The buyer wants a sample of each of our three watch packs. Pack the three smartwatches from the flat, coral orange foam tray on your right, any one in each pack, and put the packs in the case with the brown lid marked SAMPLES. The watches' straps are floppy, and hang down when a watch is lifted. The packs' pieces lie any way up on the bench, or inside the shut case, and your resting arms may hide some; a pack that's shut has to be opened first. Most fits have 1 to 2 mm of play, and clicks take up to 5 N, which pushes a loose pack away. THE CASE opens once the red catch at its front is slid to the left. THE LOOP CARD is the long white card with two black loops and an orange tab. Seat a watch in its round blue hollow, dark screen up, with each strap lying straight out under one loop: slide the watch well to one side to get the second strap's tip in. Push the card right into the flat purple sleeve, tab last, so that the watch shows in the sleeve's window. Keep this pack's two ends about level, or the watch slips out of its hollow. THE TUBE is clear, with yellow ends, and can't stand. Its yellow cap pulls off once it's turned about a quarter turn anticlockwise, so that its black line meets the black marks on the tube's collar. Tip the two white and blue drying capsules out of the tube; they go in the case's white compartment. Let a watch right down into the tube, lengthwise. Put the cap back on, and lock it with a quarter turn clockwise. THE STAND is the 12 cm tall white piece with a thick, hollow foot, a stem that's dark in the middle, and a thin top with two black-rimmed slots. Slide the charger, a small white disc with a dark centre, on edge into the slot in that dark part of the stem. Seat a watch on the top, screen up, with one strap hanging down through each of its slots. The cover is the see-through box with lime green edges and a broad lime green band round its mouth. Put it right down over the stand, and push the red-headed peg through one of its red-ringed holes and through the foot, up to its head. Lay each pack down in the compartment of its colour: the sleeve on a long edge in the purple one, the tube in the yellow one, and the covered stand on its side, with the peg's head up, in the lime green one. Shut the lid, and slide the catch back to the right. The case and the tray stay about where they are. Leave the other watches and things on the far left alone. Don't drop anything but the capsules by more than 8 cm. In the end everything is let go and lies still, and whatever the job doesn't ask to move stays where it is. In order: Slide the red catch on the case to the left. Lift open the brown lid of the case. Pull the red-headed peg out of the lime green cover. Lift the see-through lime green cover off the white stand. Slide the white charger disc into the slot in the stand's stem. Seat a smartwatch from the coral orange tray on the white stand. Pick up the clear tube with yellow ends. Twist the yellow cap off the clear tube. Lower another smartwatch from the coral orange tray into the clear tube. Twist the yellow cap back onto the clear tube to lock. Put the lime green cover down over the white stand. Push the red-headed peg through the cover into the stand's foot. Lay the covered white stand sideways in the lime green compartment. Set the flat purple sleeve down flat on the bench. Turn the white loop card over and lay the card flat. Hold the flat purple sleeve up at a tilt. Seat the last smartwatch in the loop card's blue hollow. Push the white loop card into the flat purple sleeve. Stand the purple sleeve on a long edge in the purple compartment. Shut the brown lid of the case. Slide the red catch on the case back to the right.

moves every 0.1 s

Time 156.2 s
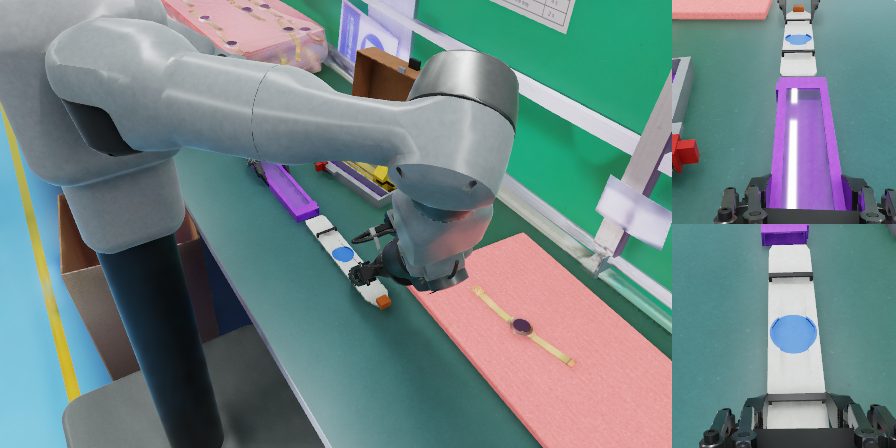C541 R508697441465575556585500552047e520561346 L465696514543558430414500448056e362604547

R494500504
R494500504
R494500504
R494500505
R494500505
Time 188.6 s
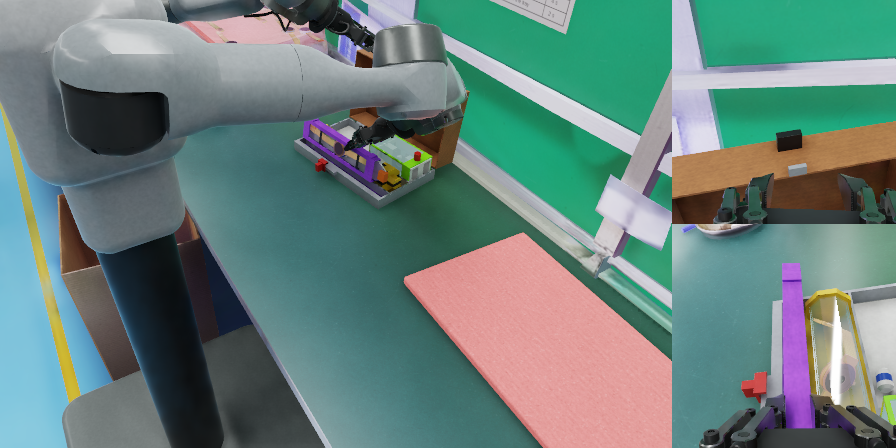C541 R502681527443568546573517566020e520581413 L528632551567566535548498413055e392608548

L535510529490484517500
Re501507495 L531510525492486516500e565460501
Re501508495 L522508520494489513500
L516506516496491510500
L507505510498495506500e519484498
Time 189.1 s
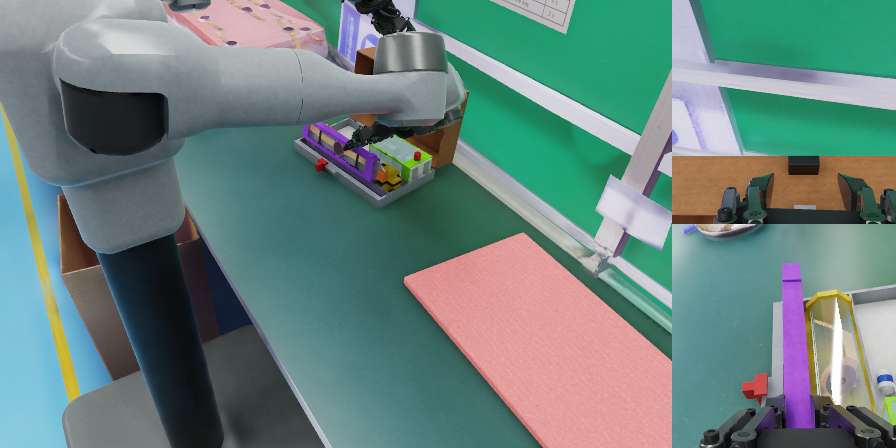C541 R502681527442567547573517566020e520583412 L539636559543583536565500424055e419595548

L502502505e506489501
L499501502
hold
hold
hold
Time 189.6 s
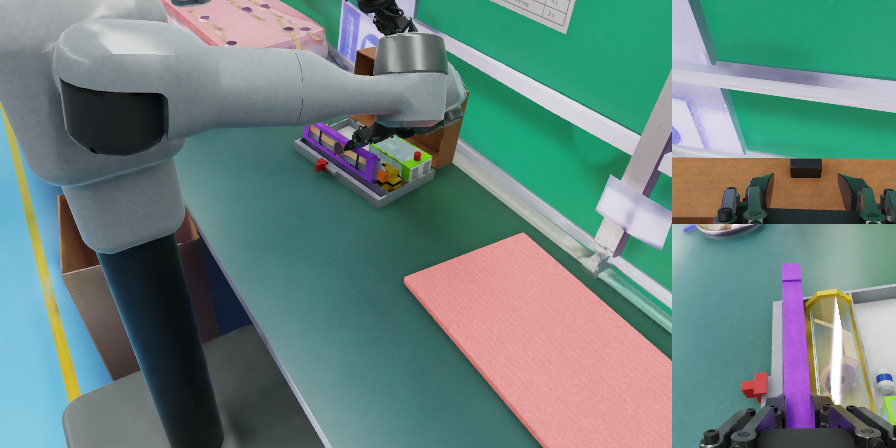C541 R502681527443568546573517566020e520583412 L540636560542583536565500424055e420592549

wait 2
R499501499 L501502501
R499502498 L502503502
R498502498 L503504502e500486504
R497502498 L503504501e500481506
R497502498 L502503504
R497502497 L502503504
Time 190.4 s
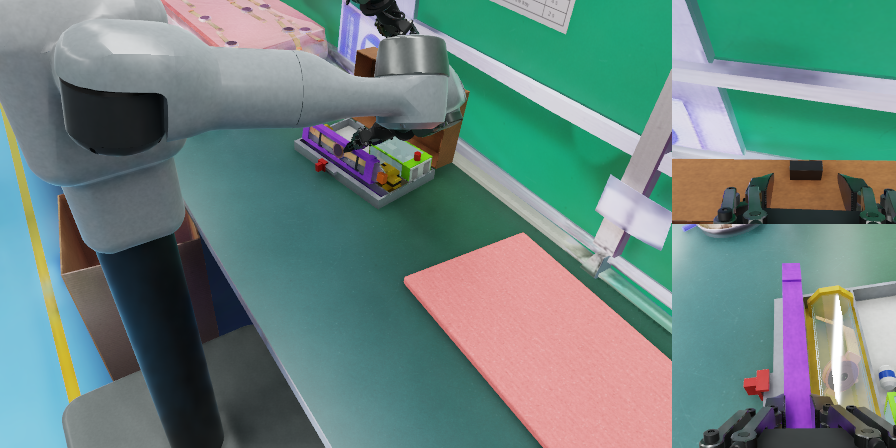C541 R502682526443567547573517566020e520583411 L541638561542583536565500424055e420587550

R497502497e501506494 L503504503e501486503
R498502498e501507494 L503503501e501481504
R497500500 L501501504
R498501500 L502503504
R499502500 L503504502
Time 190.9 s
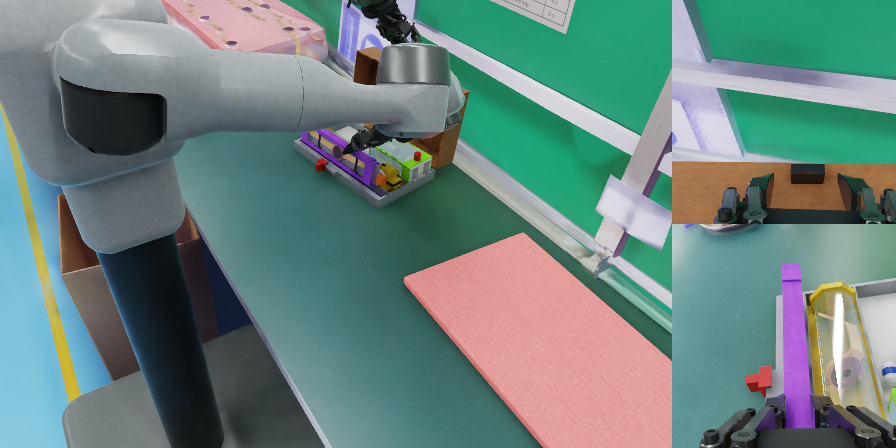C541 R502683525443568546573517566020e520585410 L542640562542583536565500424055e421583551

R499502501 L503504501e502484502
R499502501 L503504501e502481502
R498501501 L502502505
R497502501 L502503504
R497501501 L502503501
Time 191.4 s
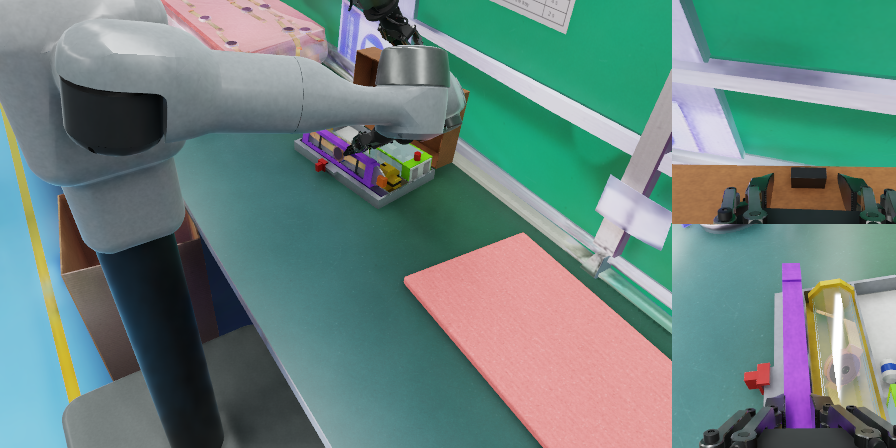C541 R502683525443568547574517566020e520586410 L543641563541583536565500424055e422578551

R498501502e499507499 L503503500e503488500
R499501502e499508499 L503504501e504485500
R499501503 L503503503
R500501502 L503504502
R500501502 L504504501
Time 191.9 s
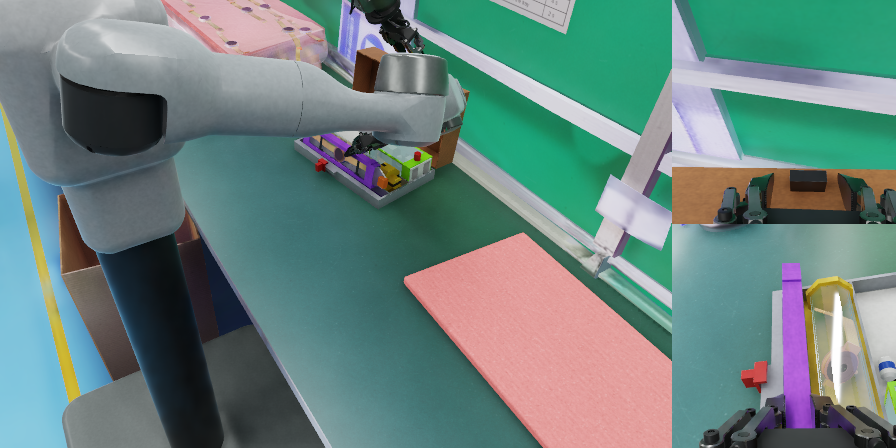C541 R503684526443568547574517566020e520588410 L544643564542583536565500424055e423575551

R499501503 L504504501e504491499
R498501502 L503503501e504488499
R498502501502500498490 L501499501500500500470
R498503501503500496490 L501499500500500500470
R499503500503500496490 L501500499500500500479
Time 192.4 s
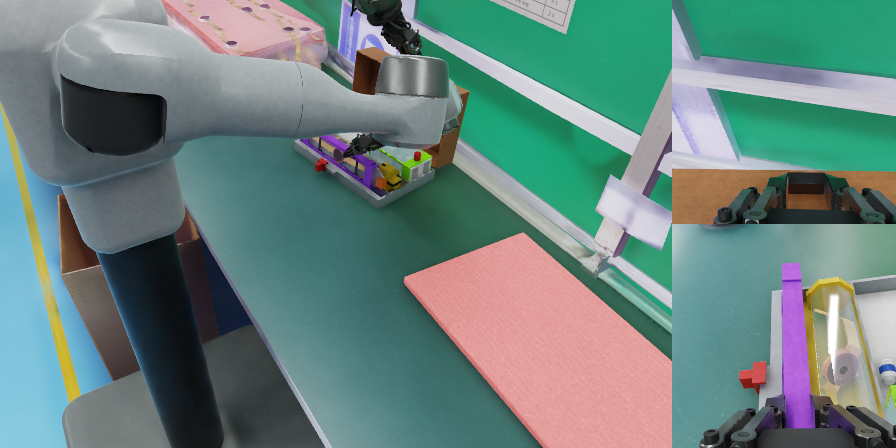C541 R502685526445568548574513566020e520588408 L545644564542584536565500424030e424572551

R499503499503500496490e503504489 L500500500501500500495e502490500
R499503498503500496490e503505487 Le502488500
R500503499503501497490
R499503499503500497490 L500500500500500500506
R499504500503500497490
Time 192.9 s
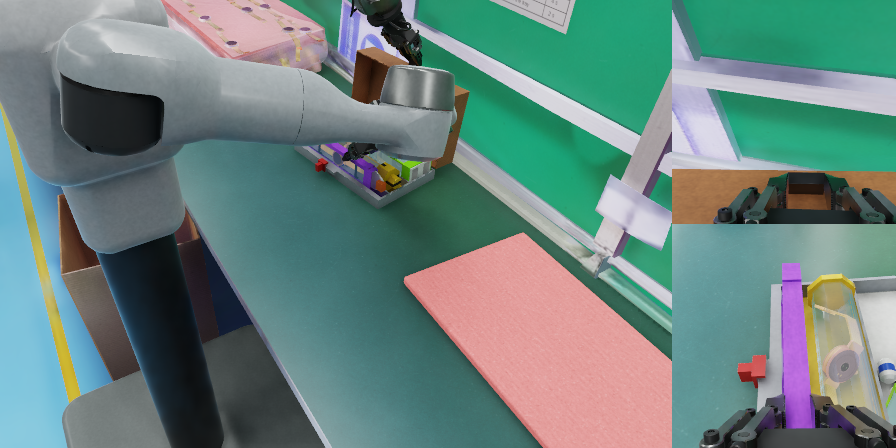C541 R501687526449569551574506567020e521590404 L545644564542583537565501424030e424570551

R499504499502500498490
R499505499502500498490 Le502487499
R499506499502500497490 Le502486499
R499505499
R499502499501500499514
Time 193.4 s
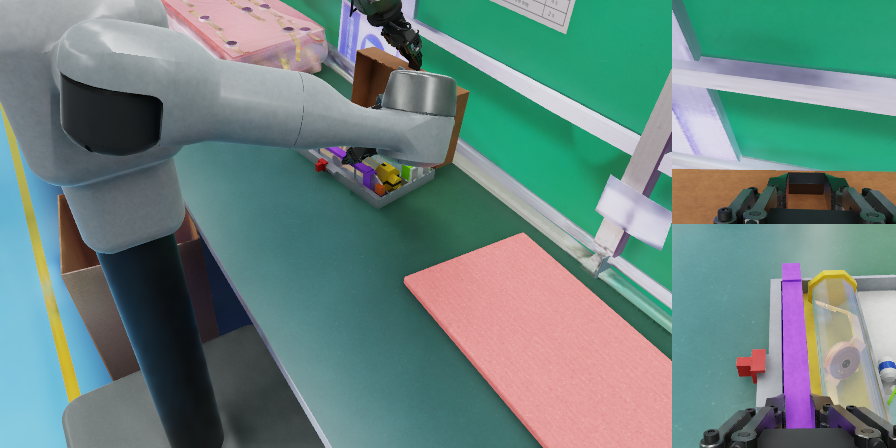C541 R501689526451569554575501566020e521590402 L545644564542583537565500424030e425567551

R499501499500500500513
R499501499500500500511
hold
hold
hold
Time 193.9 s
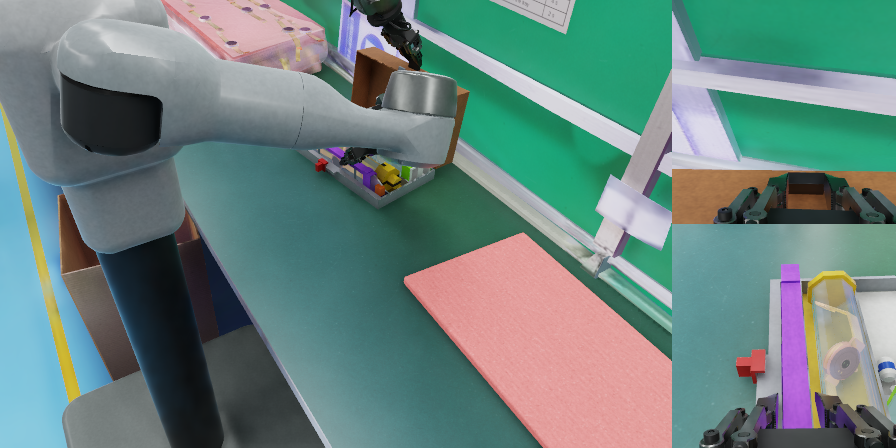C541 R501689526451569554575501566032e522590402 L545644564542583537565501424030e425566551

hold
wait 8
R500488500
R500476500
R502463495
R504458488
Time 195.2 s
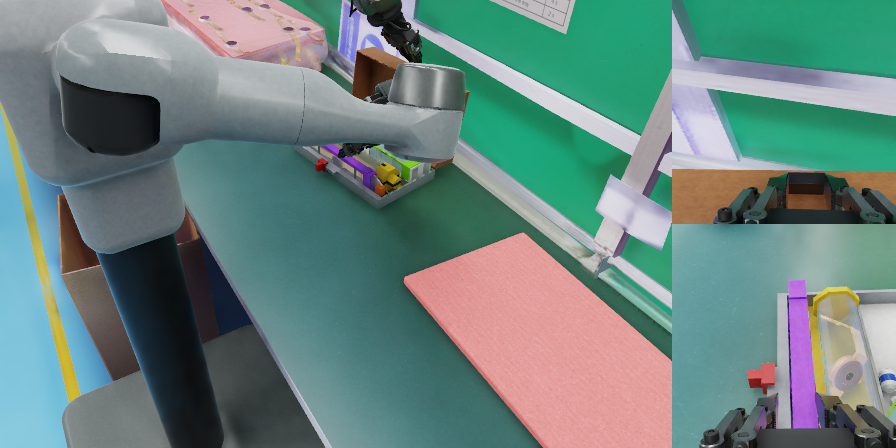C541 R500680523451569553575502567032e524586397 L545644564542583537565501424030e425566551

R506466467 Le501491499
R507475450 Le502490499
R509482438 L491496493501501499500
R510482436 L482492485502500498500
R509481437 L473491478502500497500
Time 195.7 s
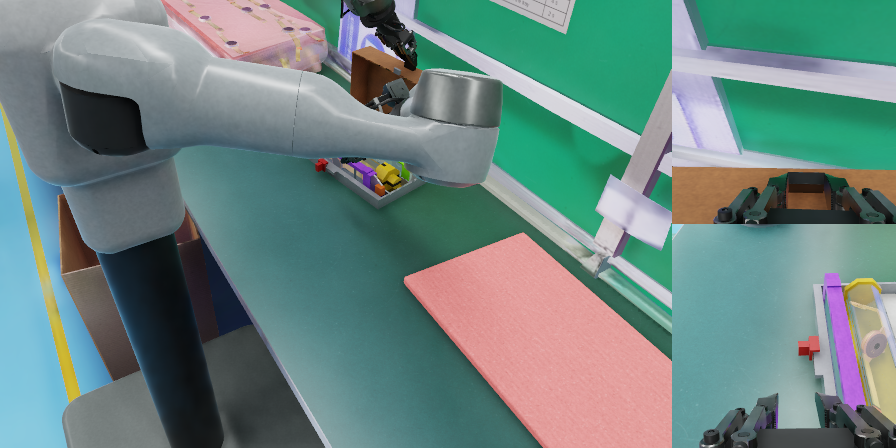C541 R502670498451569553574501567032e526576372 L540643560543582538566500425030e421564552

R508481437 L470491475503501497500
R508481438 L469494474503501497500
R509481438 L470497475503501497500e477507508
R509481439 L472500477503501497500e479510507
R508482440 L474502478502500497500
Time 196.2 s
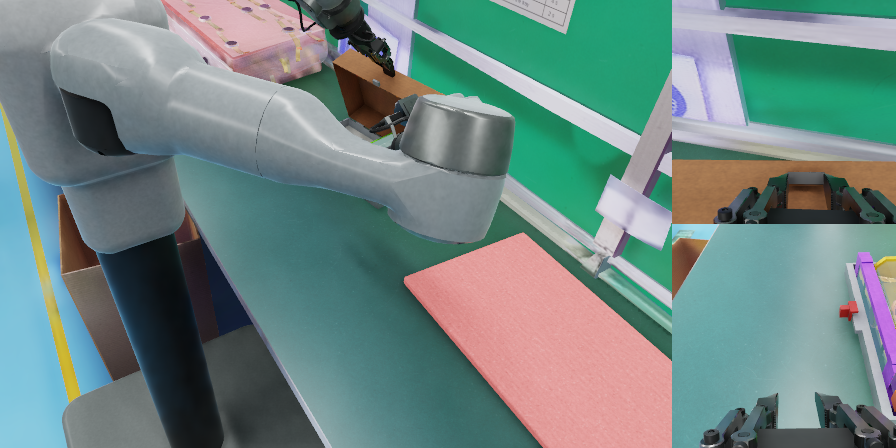C541 R504662468451569553574501567032e520570344 L526641549548577542566500425030e410566556

R507484448 L476504480502500498500
R507485455 L478505481502501498500
R506488466 L479507483502501498500
R505491474 L480508483501501498500
R503495486 L481510484501500498500
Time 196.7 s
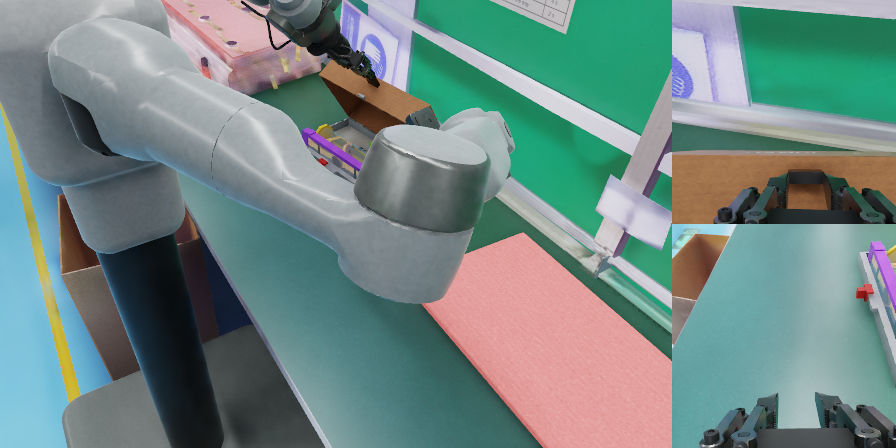C541 R506657450451569554575501567032e510567328 L516644541551574544566500425030e405568558

R502497495 L482511485
R501498500 L483512485501501499500
L483513486
L482515485501501499500
L483515486
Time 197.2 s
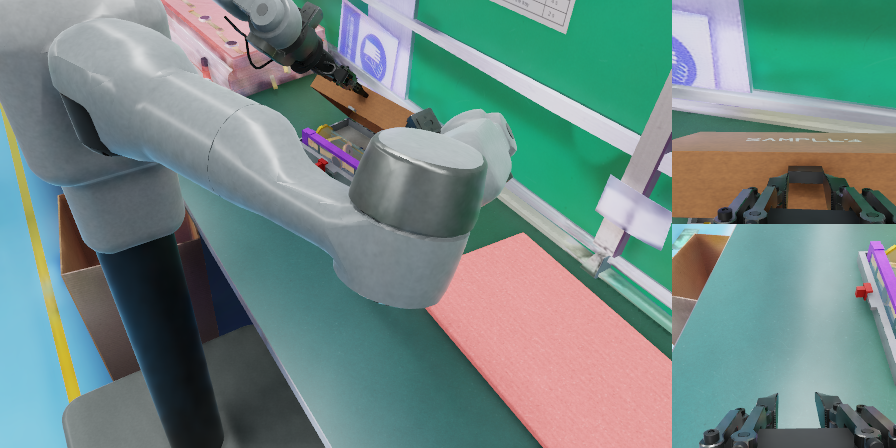C541 R507656449451569554575501566032e509567327 L509648535554570546566500424030e403572558

L483517485501500500500
L484518487501500499500
L484520486501501499500
L484522486
L484523487501501500500
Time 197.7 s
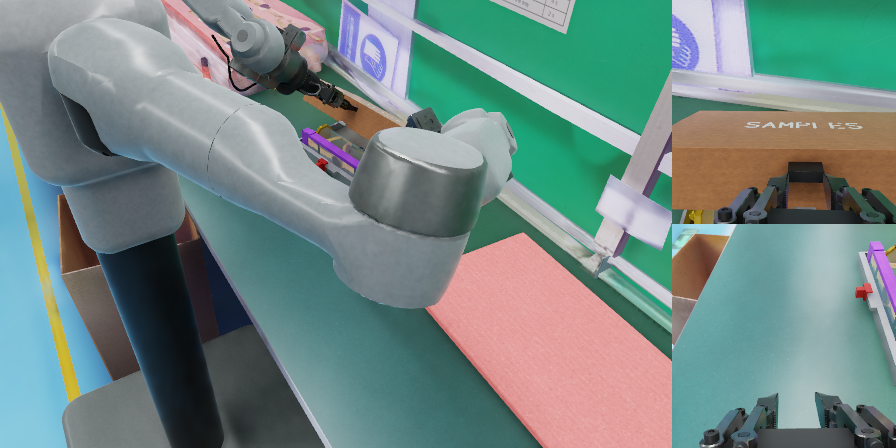C541 R507656449451569554575501566032e509567327 L503655530556567549566499425030e403576557

L486522488
L486524488501501500500
L488523490
L488525490500501500500e510506497
L490523491501500499500e511507496
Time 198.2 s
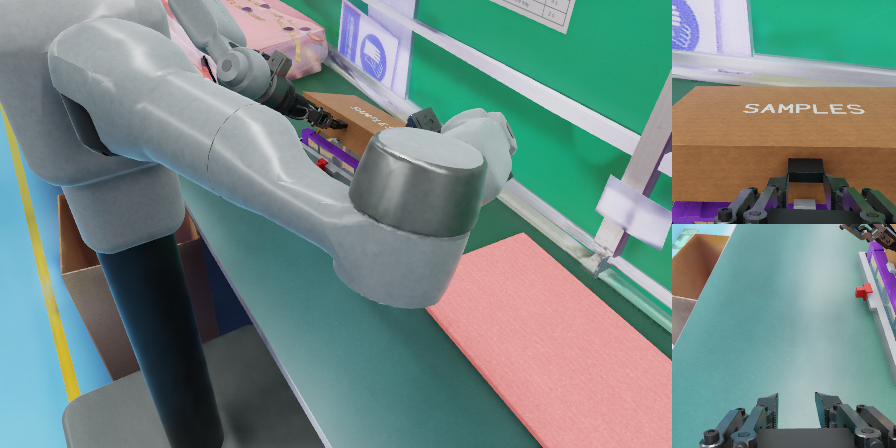C541 R507656449451569554575501566032e509567327 L498664525558564550566499425030e406581556

L491523493
L492524493501501499500
L493523494502501499500
L494524495502501499500
L495522496
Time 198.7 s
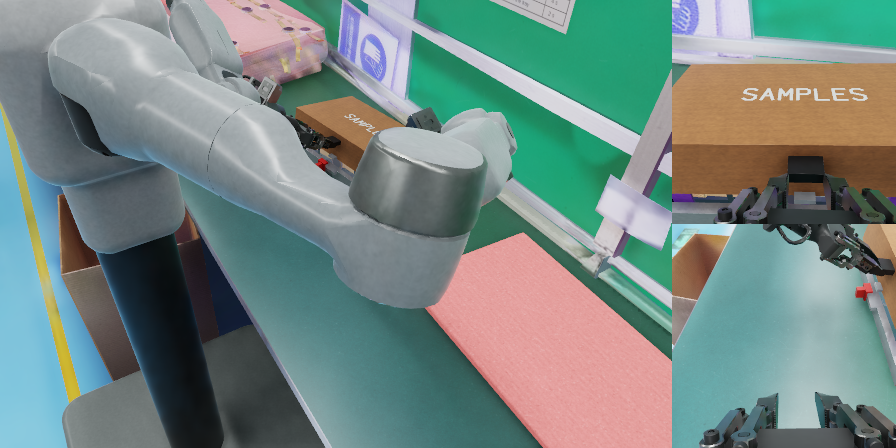C541 R507656449451569554575501566032e509567327 L494675522559562552566500425030e409588554

L496520496501500499500
L497517497e497518495
L497516497501501499500e493519496
L498513498
L498513498501501499500
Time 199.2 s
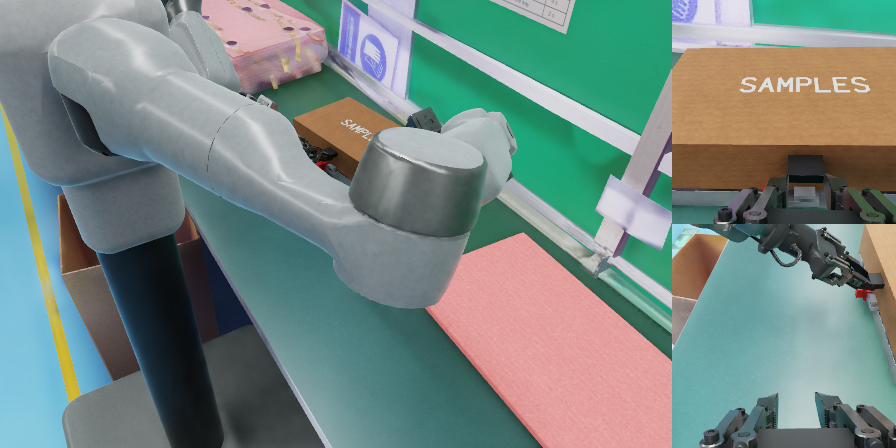C541 R507656449451569554575501566032e509567327 L493681521561559553566500425030e408595552

L499509499501500499535
L499505499500500500535e497506499
L499503499500501501527e496503500
L499502500500501501508
hold
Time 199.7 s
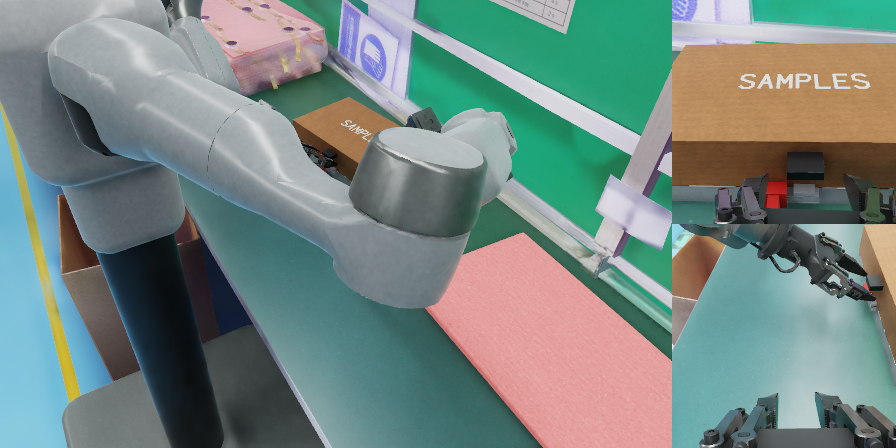C541 R507656449451569554575501566032e509567327 L493683521561559553566500425064e408597551

hold
L499502499
hold
hold
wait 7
L495508502496500504500
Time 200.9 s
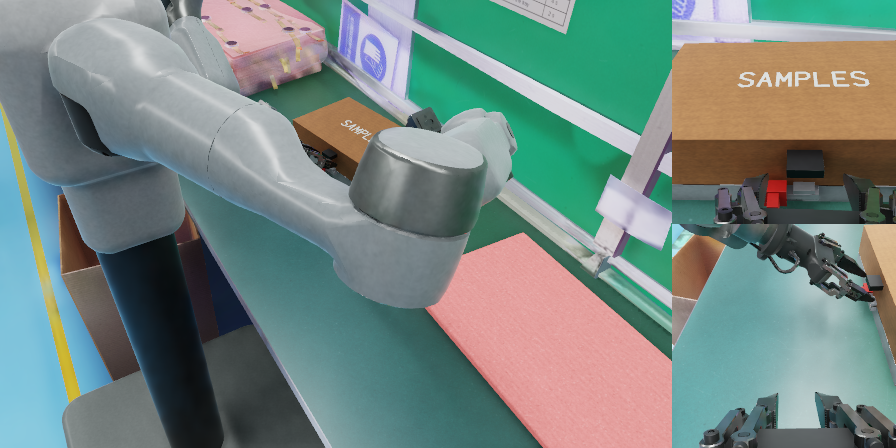C541 R507656449451569554575501566032e509567327 L492684520560561552565500424064e408597551

L491515504493500508500
L494517506496499506500
L499519503
L503516496e500514494
L506509492e503514494
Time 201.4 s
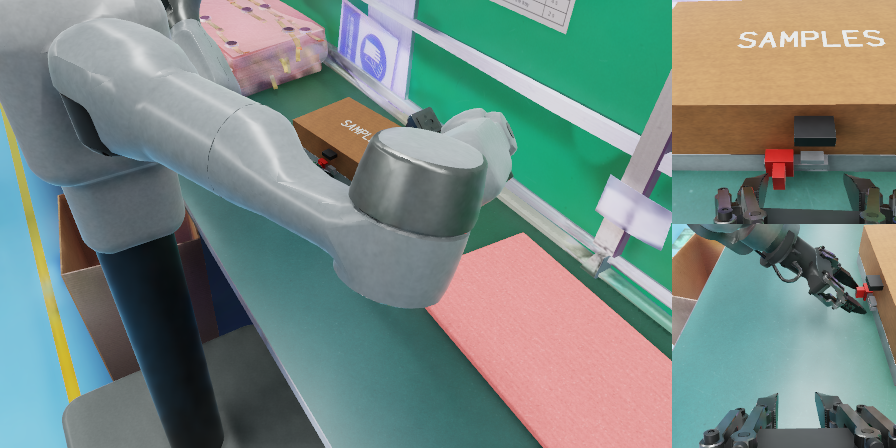C541 R507656449451569554575501566032e509567327 L491692520556567549565500424064e407598551

L511502488
L511500488
L511500488
L511500488
L507500493
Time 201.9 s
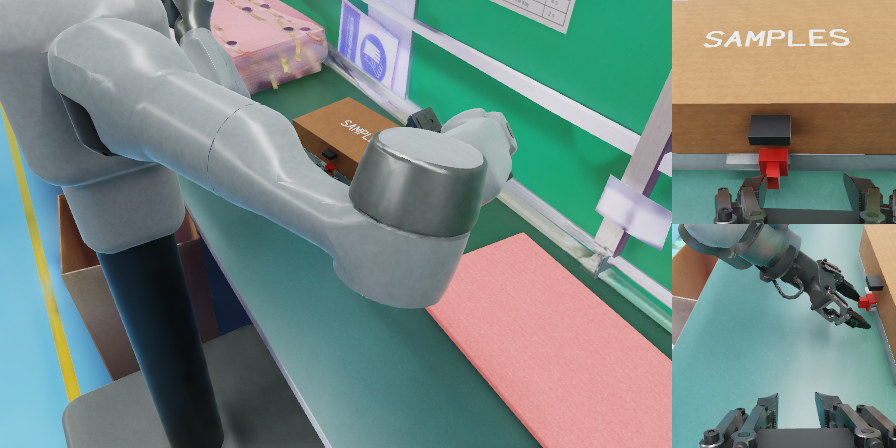C541 R507656449451569554575501566032e509567327 L496693515556567549566501425064e412602548

L502500498
L492492496
L483485493
L474479492
L470476491e476497508
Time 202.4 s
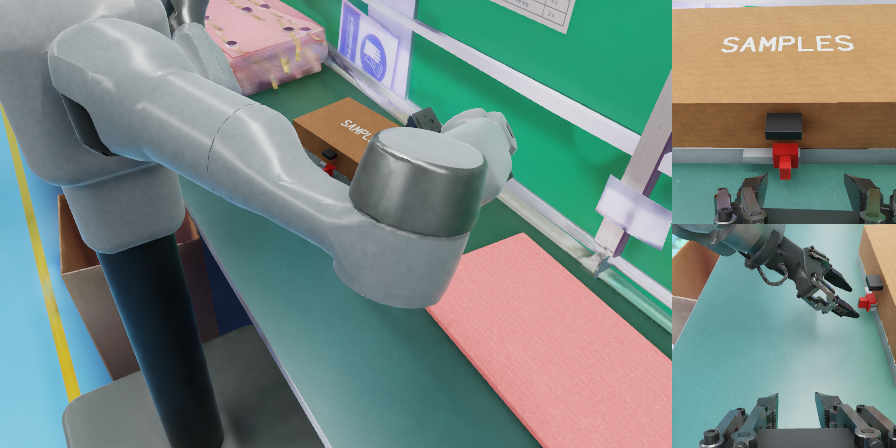C541 R507656449451569554575501566032e509567327 L489687513556567549566501425065e409601549

L473479492e476499507
L477484492
L488491496
L495497497
hold
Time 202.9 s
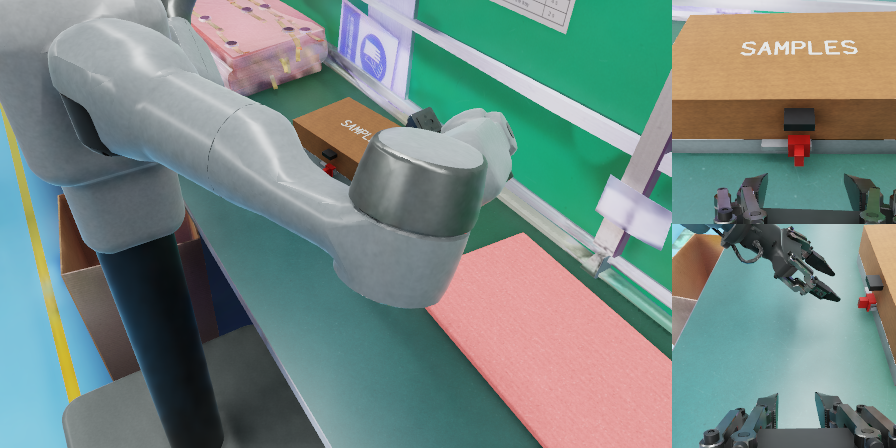C541 R507656449451569554575501566032e509567327 L482682510556567549565500424065e403601551

hold
hold
Le501496501
Le502496501
Le502496501
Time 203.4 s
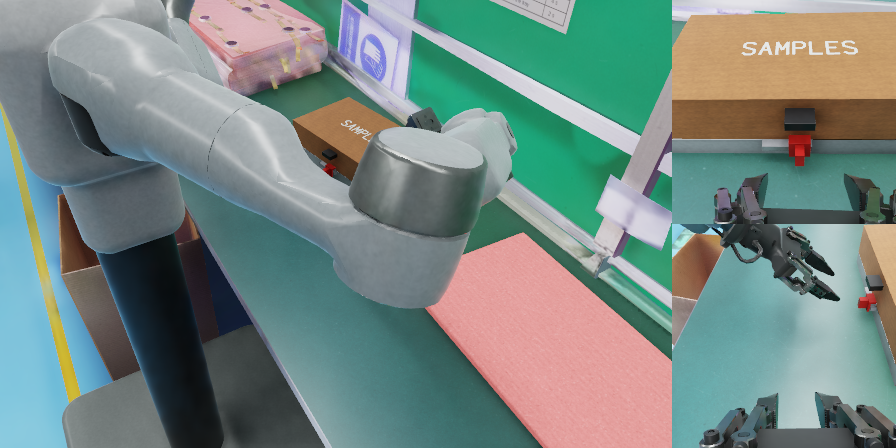C541 R507656449451569554575501566032e509567327 L482681510556567549565500424065e402601551

Le502496501
Le503495501
Le503495501
Le503495501
Le503495502
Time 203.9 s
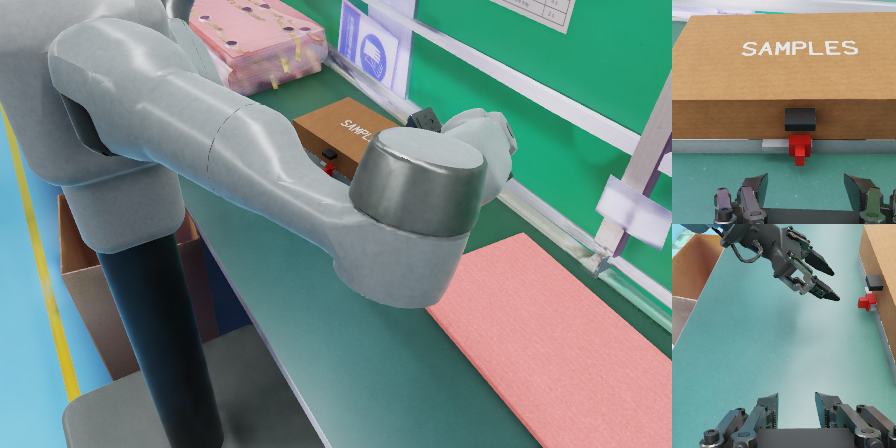C541 R507656449451569554575501566032e509567327 L482681510556567549565500424065e402602551

Le503495502
Le503495502
Le503495502
Le503495502
Le503495502
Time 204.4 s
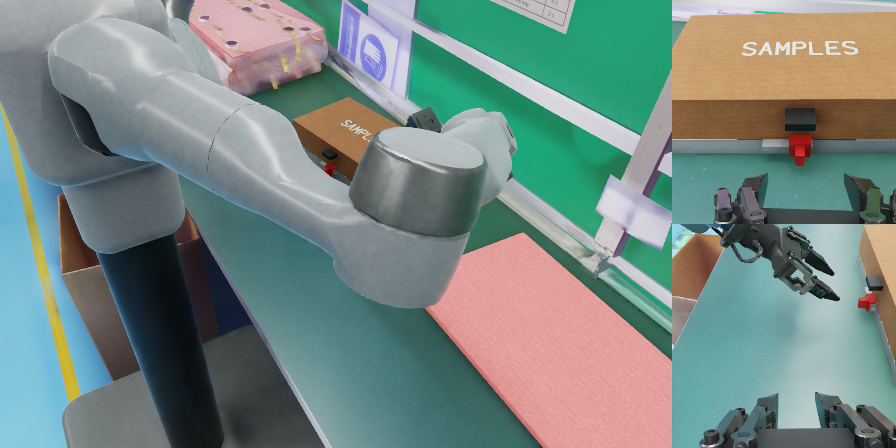C541 R507656449451569554575501566032e509567327 L482681510556567549565500424065e402602551

Le503495502
done
